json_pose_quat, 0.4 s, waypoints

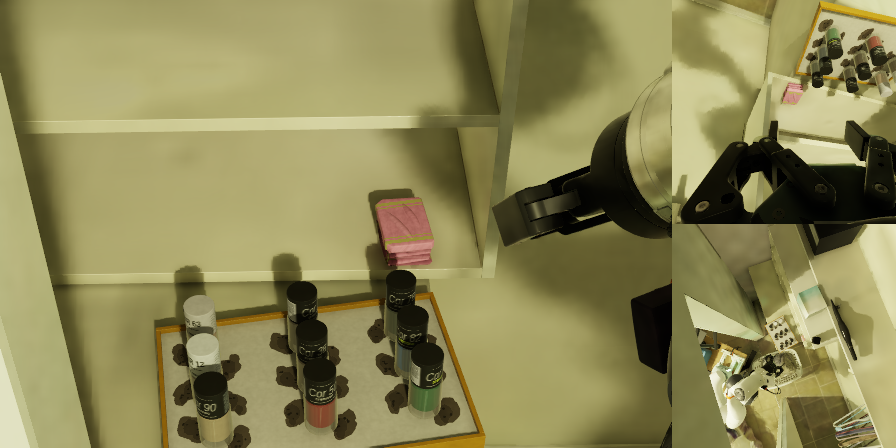R 475 -419 1062, 62 -27 -73, 37 93 -3, 68. Camera 169 65 1504, 57 -52 -63, -68 -74 -1
{"arm": {"position": [0.475, -0.419, 1.062], "rotation": [0.355, 0.171, 0.915, -0.082], "gripper": 0.068}}

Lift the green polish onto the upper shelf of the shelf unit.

{"arm": {"position": [0.502, -0.379, 0.987], "rotation": [0.479, 0.206, 0.844, -0.127], "gripper": 0.056}}
